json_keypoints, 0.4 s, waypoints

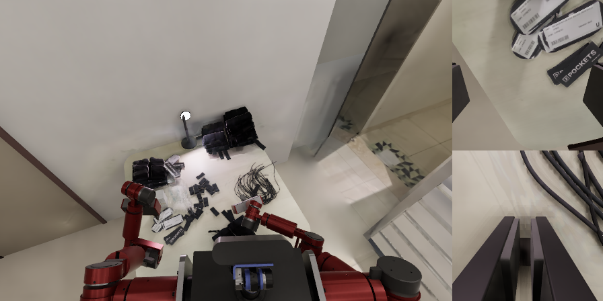R 488 -32 17, 43 16 -89, 35 -94 0, 7. L 374 434 163, 0 0 -100, -3 -100 0, 78. Camera -85 39 1232, 62 1 -78, -2 -100 -3
{"right": {"points": [436.6, -50.7, 124.0, 483.2, -19.3, 17.1, 492.6, -44.8, 17.2]}, "left": {"points": [373.7, 434.2, 283.4, 372.6, 385.4, 163.4, 375.0, 483.2, 163.4]}}

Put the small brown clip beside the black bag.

{"right": {"points": [437.2, -50.6, 132.8, 484.4, -20.9, 25.8, 492.5, -42.9, 25.9]}, "left": {"points": [373.7, 434.2, 283.4, 372.6, 385.9, 163.4, 375.0, 482.7, 163.4]}}
